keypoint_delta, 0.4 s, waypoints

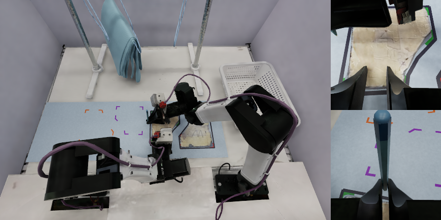R -55 626 258, -95 24 -21, -21 0 98, 7. L -2 669 207, -4 26 96, 100 2 4, 24. Camera 692, 2 90 44, 100 -3 0

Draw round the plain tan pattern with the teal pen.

R502498502498502510501502497 L505484500507492502498497501
